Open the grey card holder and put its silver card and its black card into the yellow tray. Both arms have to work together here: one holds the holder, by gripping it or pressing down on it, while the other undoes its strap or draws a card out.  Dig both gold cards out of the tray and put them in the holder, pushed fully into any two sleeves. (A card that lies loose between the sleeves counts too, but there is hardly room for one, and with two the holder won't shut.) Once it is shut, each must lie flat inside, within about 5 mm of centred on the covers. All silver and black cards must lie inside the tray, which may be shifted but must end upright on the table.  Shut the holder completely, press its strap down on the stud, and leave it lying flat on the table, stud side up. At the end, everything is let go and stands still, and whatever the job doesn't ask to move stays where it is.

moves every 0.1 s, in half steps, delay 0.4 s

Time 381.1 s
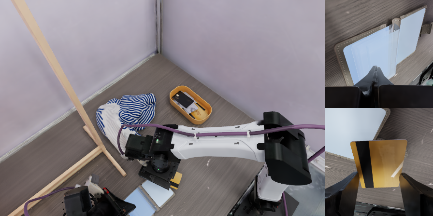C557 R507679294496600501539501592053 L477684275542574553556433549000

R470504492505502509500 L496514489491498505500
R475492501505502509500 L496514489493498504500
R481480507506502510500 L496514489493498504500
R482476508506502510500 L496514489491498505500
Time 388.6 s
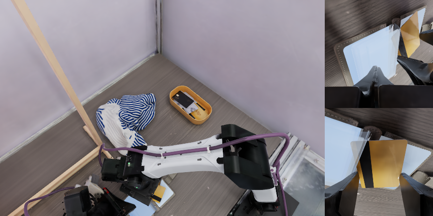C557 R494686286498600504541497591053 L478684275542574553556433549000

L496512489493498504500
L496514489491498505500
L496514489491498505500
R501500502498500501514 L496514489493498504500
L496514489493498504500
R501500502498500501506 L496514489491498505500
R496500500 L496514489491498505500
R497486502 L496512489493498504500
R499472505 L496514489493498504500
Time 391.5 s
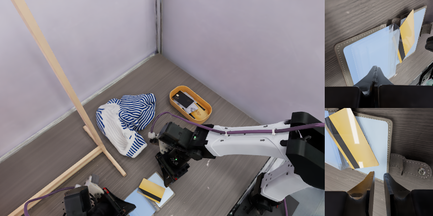C557 R505684292452586480564549558011 L477684275542574553556433549000

R502504496 L496514489493498504500
R503504498 L496514489493498504500
R504504500 L496512489491498505500
R503502501498500501505 L496514489491498505500
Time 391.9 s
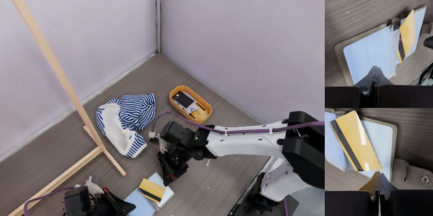C557 R504684291447582478561555557000 L477684275542574553556433549000

L496514489493498504500
L496514489493498504500
L496512489493498504500
L496512489491498505500
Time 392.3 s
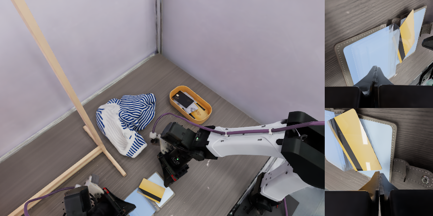C557 R504685291447581477561556556000 L477684275542574553556433549000

L496512489491498505500
R500504500 L496514489493498504500
R501510502 L496512489493498504500
R499514503 L496514489491498505500
R499518503 L496514489491498505500
R499520503 L496514489493498504500
R499518503 L496512489493498504500
R499514503 L496512489493498504500
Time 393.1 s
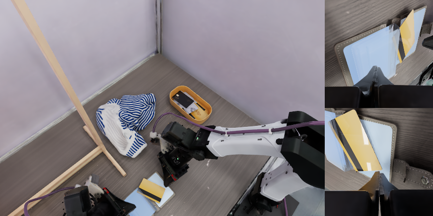C557 R504685291446581476561557556000 L477684275542574553556433549000

R499508503 L496514489491498505500
R499504503 L496514489491498505500
R501504502 L496514489491498505500
R501504502 L496514489491498505500
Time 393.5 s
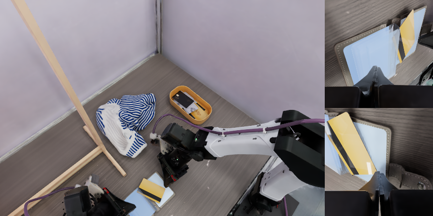C557 R504687291447581476561556555000 L477684275542574553556433549000

R502504499 L496514489491498505500
R502504499 L496514489493498504500
R502504499 L496514489493498504500
L496512489493498504500
R503504501 L496514489491498505500
R503504501 L496512489491498505500
R503504501 L496514489493498504500
R503504501 L496512489493498504500
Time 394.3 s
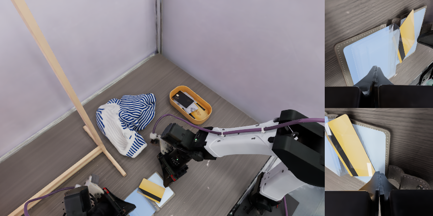C557 R504688292446581476561557555000 L477684275542574553556433549000

R503504501 L496512489491498505500
R503504501 L496514489491498505500
R503504501 L496514489491498505500
R503504501 L496514489493498504500
R503502501 L496514489493498504500
L496512489491498505500
L496512489493498504500
L496514489491498505500
L496512489491498505500
L496514489491498505500
L494514490493498504500
R497502495 L496512489493498504500
R491502489 L496512489491498505500
R484502484 L496514489491498505500
R480502481 L494512490493498504500
R475502477 L496512489493498504500
R474502478 L496514489491498505500
R479502484 L496514489491498505500
R480502489500504500500 L496514489491498505500
R481500490498504501500 L496514489493498504500
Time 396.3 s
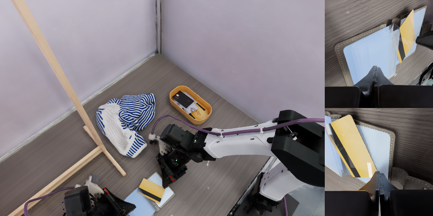C557 R502688290445580476560558556000 L477684275542574553556433549000

R481500490 L496514489493498504500
R478500490498504504500 L496512489491498505500
R475500489496502505500 L496514489491498505500
R477500488496502505500 L496512489493498504500
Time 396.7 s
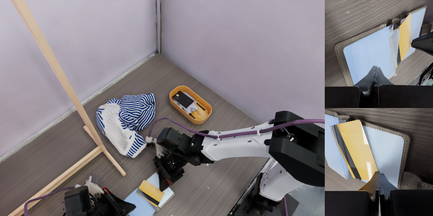C557 R500688288445580475559558555000 L478684275542574553556433549000

R482500492 L496514489493498504500
R487500494 L496512489493498504500
R490500494 L496512489491498505500
R490500494 L496514489491498505500
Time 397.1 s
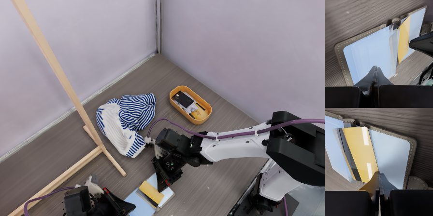C557 R498688287443578474559561554000 L478684275542574553556433549000

R490500494 L496514489493498504500
R490500494 L496514489493498504500
R490500494 L496514489491498505500
R490500494 L496512489493498504500
R482496492494500506500 L496514489491498505500
R472490488487500514500 L496514489491498505500
R465488483479500524500 L496514489493498504500
R462484483473502529500 L496514489493498504500
R466484485478502526500 L496512489491498505500
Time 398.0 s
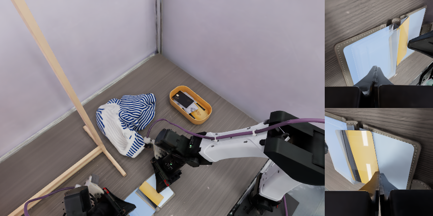C557 R497688287443577473558561553000 L478684275542574553556433549000

R463482484478500526500 L496512489491498505500
R459480482483500526500 L496512489493498504500
R460480486487500526500 L496512489493498504500
R457480486490500527500 L496512489493498504500
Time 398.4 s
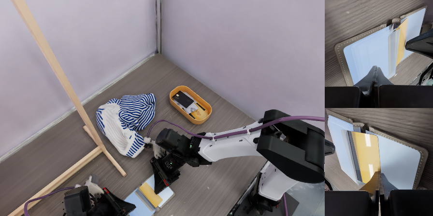C557 R496688286437570466554571546000 L477684275542574553556433549000

R452480481492498526500 L496512489493498504500
R449480479492498526500 L496512489493498504500
R447478475493498527500 L497514490491498505500
R500500500500500500500 L498514489491498505500
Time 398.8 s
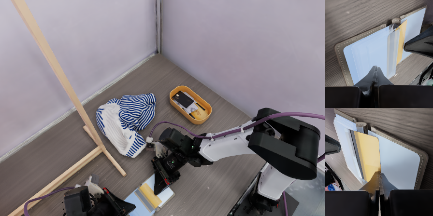C557 R495688285433564462551577539000 L477684275542574553556433549000

R500500500500500500500 L498514489491498505500
R503498501 L499514491491498505500
L499514491493498504500
R500496500 L498514489491498505500
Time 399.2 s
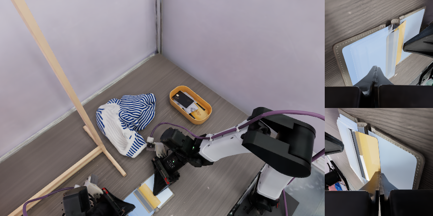C557 R494688285430560460548580535000 L477684275542574553556433549000

R499492498 L499512491493498504500
R498490497 L499514491493498504500
R496486498 L499514491493498504500
R494484497 L499512491493498504500
R491482496 L499512491493498504500
R488480495 L499514491493498504500
R484478493 L499514491491498505500
R485478495 L499514491493498504500
R485478495 L499512491493498504500
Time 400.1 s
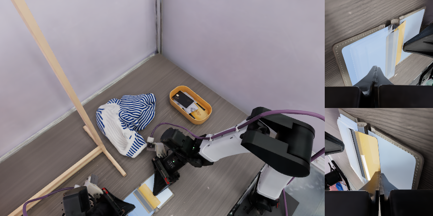C557 R495688285431560460549580535000 L477684275542574553556433549000

R485478495 L498514489491498505500
R485478495 L499514491493498504500
R485478495 L499514491493498504500
R485478495 L499512491493498504500
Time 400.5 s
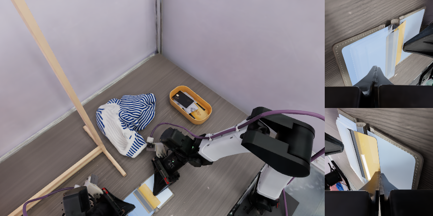C557 R495688285431560460550580534000 L477684275542574553556433549000

R485478495 L499514491493498504500
R486480496 L499514491493498504500
R486480496500498507500 L499512491493498504500
R486480496498498508500 L499514491493498504500
R486480496498498508500 L499512491493498504500
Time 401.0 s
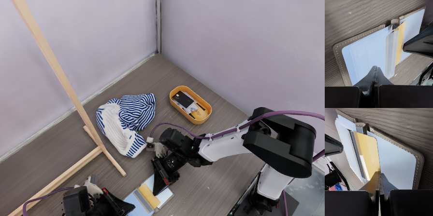C557 R494688285433563461552578536000 L477684275542574553556433549000

R486482496498498508500 L499512491493498504500
R490484499498498508500 L499512491493498504500
R494488506500500507500 L499514491493498504500
R498492508 L499514491493498504500
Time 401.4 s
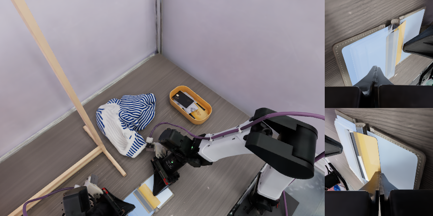C557 R494687284433563462552577536000 L477684275542574553556433549000

R500496507 L499514491493498504500
R501500506 L499514491493498504500
R503502505 L499512491493498504500
R505504504 L499512491493498504500
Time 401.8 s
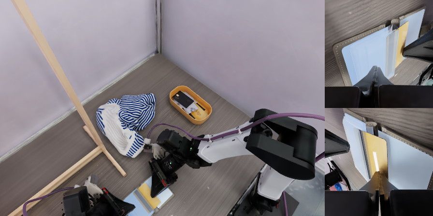C557 R493686283432561460550579537000 L477684275542574553556433549000

R504504502 L499514491493498504500
R504504500 L499512491493498504500
R504504500 L499514491493498504500
R504504500 L499512491493498504500
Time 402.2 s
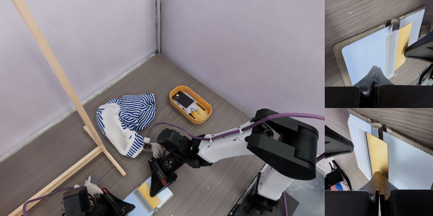C557 R492685283431560460548580537000 L477684275542574553556433549000

R506496503 L499514491493498504500
R510486506502500496500 L499514491493498504500
R516484516513498490500 L499512491493498504500
R521486520521496488500 L499514491493498504500
R519492526526496485500 L499514491493498504500
R517502522523496487500 L499514491493498504500
R516512516524498477500 L499512491493498504500
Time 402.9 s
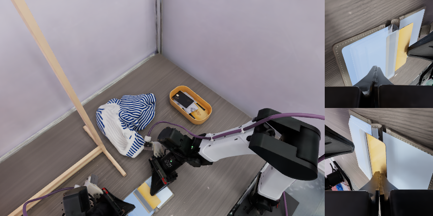C557 R493684284431560461549579536000 L477684275542574553556433549000

R514516513527498471500 L499514491493498504500
R511514512531500466500 L499514491493498504500
R509514508535498464500 L499514491493498504500
R515516505534498462500 L499512491493498504500
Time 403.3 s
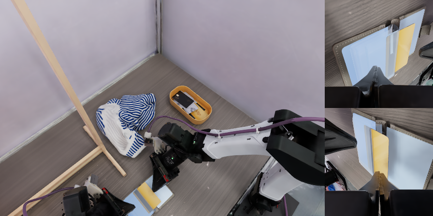C557 R494681286433565465550575544000 L477684275542574553556433549000

R517518506535500461500 L499514491493498504500
R521520509536500458500 L499514491493498504500
R521522509535500457500 L499512491493498504500
R521524509535500457500 L499512491493498504500
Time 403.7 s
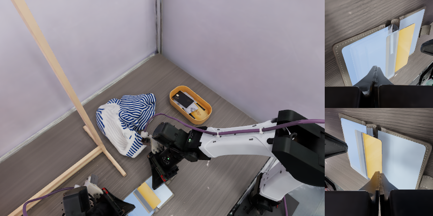C557 R494681288441576473558563552000 L477684275542574553556433549000

R524530509536502454500 L499512491493498504500
R527538507528502461500 L499514491493498504500
R526540506519502468500 L499512491493498504500
R523540508512504477500 L499514491493498504500
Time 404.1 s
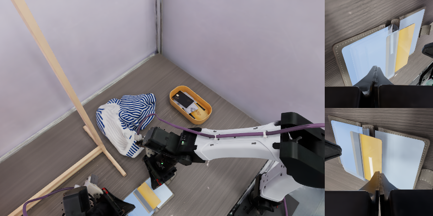C557 R493679288453587486565545561000 L477684275542574553556433549000

R515538505509504483500 L499512491493498504500
R511532503506502487500 L499514491493498504500
R510528501505502488500 L499512491493498504500
R509524499505502488500 L499512491493498504500
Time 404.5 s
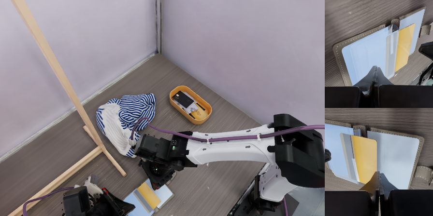C557 R495681288462592493569533565000 L477684275542574553556433549000

R509524499506502490500 L499514491493498504500
R509524499506502490500 L499514491493498504500
R509524499506500490500 L499514491493498504500
R509522499504500491500 L499512491493498504500
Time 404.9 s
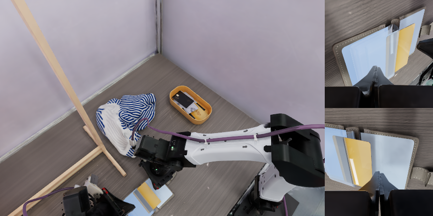C557 R495683289464593495570531565000 L477684275542574553556433549000

R505514501503500494500 L499514491493498504500
R504504502 L499514491493498504500
L499512491493498504500
L499512491493498504500
L499514491493498504500
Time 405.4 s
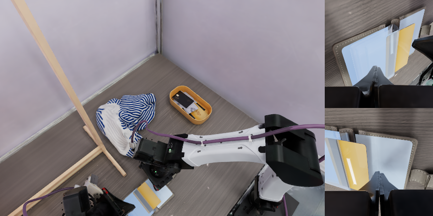C557 R496685289467594496571527565000 L477684275542574553556433549000

L499514491493498504500
R495498491 L499514491493498504500
R489500485497502502500 L499514491493498504500
R483498482 L499512491493498504500
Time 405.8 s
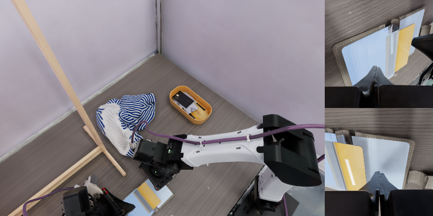C557 R496686289468595497571526565000 L477684275542574553556433549000

R479498484 L498514489493498504500
R476498486 L499512491493498504500
R474498487 L499512491493498504500
R472496488 L499514491493498504500
R473496490 L499512491493498504500
R473496490 L499514491493498504500
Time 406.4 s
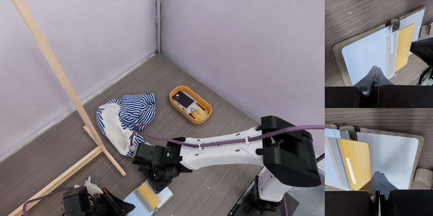C557 R496686286469595496572526565000 L477684275542574553556433549000

R473496490 L499514491493498504500
R480496493 L499512491493498504500
R478496494 L499514491493498504500
R480496493 L499514491493498504500
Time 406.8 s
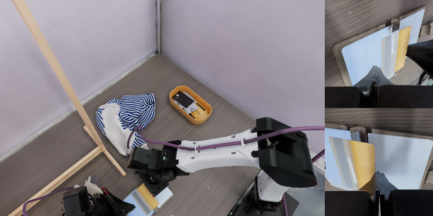C557 R493686284469595496572526565000 L477684275542574553556433549000

R480496493 L499514491493498504500
R484496496 L499512491493498504500
R487496498 L499512491493498504500
R488496500 L499514491493498504500
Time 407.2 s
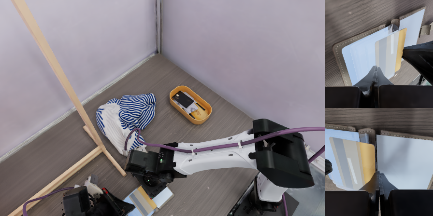C557 R491686283469595496572526565000 L477684275542574553556433549000

R488496500 L499514491493498504500
R488496500 L499512491493498504500
R490496499 L499514491493498504500
R490496499 L499514491493498504500
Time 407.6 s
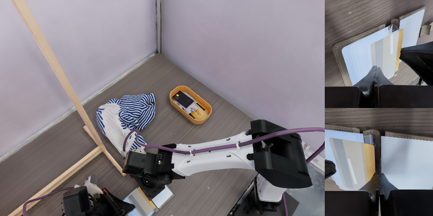C557 R490687282469595497572526564000 L477684275542574553556433549000

R493496500 L499514491493498504500
R493496500 L499514491493498504500
R495498499 L499512491493498504500
R495498499 L499514491493498504500
R496498498 L499512491493498504500
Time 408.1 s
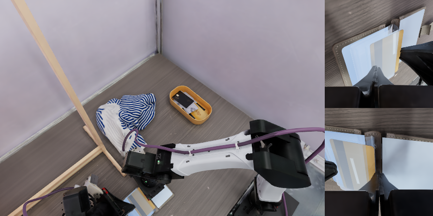C557 R490686282469595497572526564000 L477684275542574553556433549000

L499514491493498504500
L499512491493498504500
L499514491493498504500
L499514491493498504500
R497500499 L499512491493498504500
R495500496 L499514491493498504500
R493500495 L499512491493498504500
R492500493 L499514491493498504500
R493500495 L499514491493498504500
R494500494 L499512491493498504500
R494498494 L499514491493498504500
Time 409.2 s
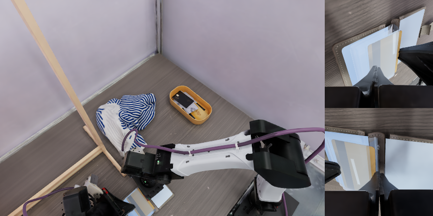C557 R489686282468595497572527564000 L477684275542574553556433549000

R494498494 L499514491493498504500
R494498494 L499512491493498504500
R494498494 L499514491493498504500
R494498494 L499514491493498504500
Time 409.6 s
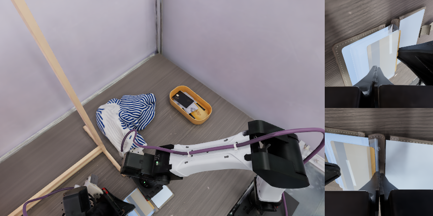C557 R489687282468595498572526564000 L477684275542574553556433549000

R494496494 L499514491493498504500
R494496494 L499514491493498504500
R494496494 L499514491493498504500
R495496496 L499514491493498504500
R495498496 L499514491493498504500
R495498496 L499512491493498504500
R495498496 L499514491493498504500
R495498496 L499512491493498504500
R495498496 L499514491493498504500
R495498496 L499512491493498504500
R495498496 L499512491493498504500
R495498496 L499512491493498504500
R495498496 L499512491493498504500
R513494511 L499512491493498504500
R530490524 L499512491493498504500
R550452543502498496514 L499512491493498504500
R569414559508498491514 L499512491493498504500
R591396590512498489519 L499512491493498504500
R608396623514498485508 L499512491493498504500
R637434657515498478505 L499512491493498504500
R655470669513496470500 L499512491493498504500
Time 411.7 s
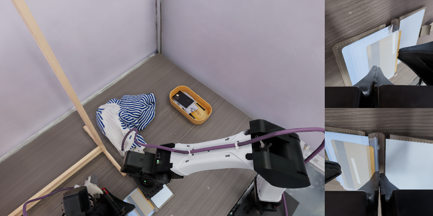C557 R490683283467594495572528564013 L477684275542574553556433549000

R659488664507492468500 L499512491493498504500
R657488656506488471500 L499512491493498504500
R650490651506486466517 L499512491493498504500
R648500645507484459517 L499512491493498504500
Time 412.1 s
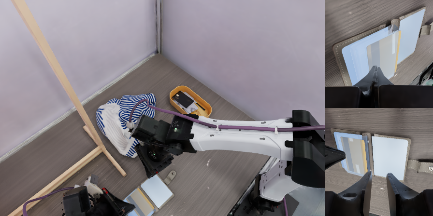C557 R494667299461592500572531562020 L477684275542574553556433549000

R650520640504482447535 L499512491493498504500
R656534634502482439524 L499514491493498504500
R663534634503484434540 L499512491493498504500
R666530635504486431525 L499512491493498504500
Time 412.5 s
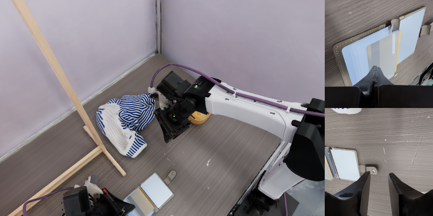C557 R509661331463593507575525562036 L477684275542574553556433549000

R647536595500488440522 L499512491493498504500
R628544553495488447506 L499512491493498504500
R607556505491490457500 L499514491493498504500
R588560488491492464500 L499512491493498504500
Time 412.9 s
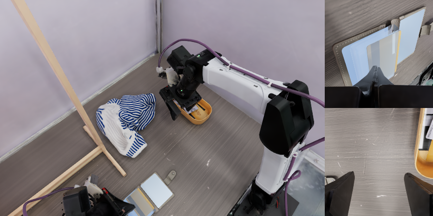C557 R520664356478597511576510565082 L477684275542574553556433549000

R578550483489494469500 L499514491493498504500
R575540482490496471500 L499512491493498504500
R572526484491496473500 L499512491493498504500
R571522482491498473500 L499512491493498504500
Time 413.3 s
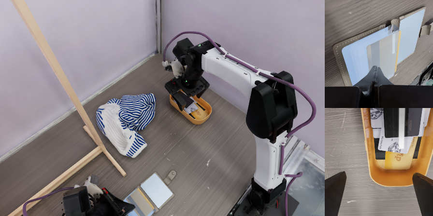C557 R527668365487598513575501566087 L477684275542574553556433549000

R573520479488498472500 L499512491493498504500
R574520476488498472500 L499512491493498504500
R568518477489498474500 L499512491493498504500
R554510482490500478500 L499514491493498504500
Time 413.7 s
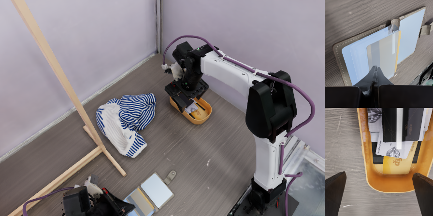C557 R528672365487598514574500568087 L477684275542574553556433549000

R537500488494500485500 L499512491493498504500
R518496492498500492500 L499512491493498504500
R504496495 L499512491493498504500
L499512491493498504500
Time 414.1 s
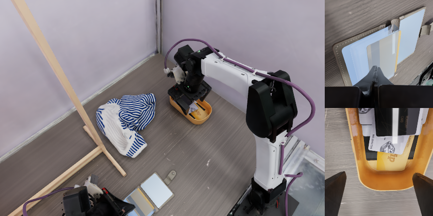C557 R533674364494599511573497569087 L477684275542574553556433549000

R495498499 L499512491493498504500
R493498500 L499514491493498504500
R494498501 L499512491493498504500
R494498501 L499514491493498504500
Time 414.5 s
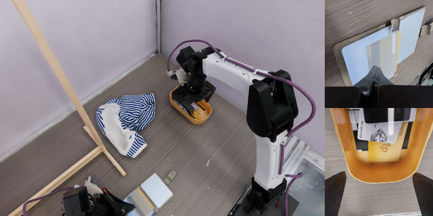C557 R537674363500600509572494569087 L477684275542574553556433549000

R496498500 L499514491493498504500
R496498500 L499512491493498504500
R496498500 L499512491493498504500
R496498500 L499512491493498504500
L499512491493498504500
R497500499 L499512491493498504500
R498502497 L499512491493498504500
R499504494 L499512491493498504500
R496504493499502503500 L499514491493498504500
R496514498 L499512491493498504500
R494522501 L499512491493498504500
R495532503 L499512491493498504500
R494532506 L499512491493498504500
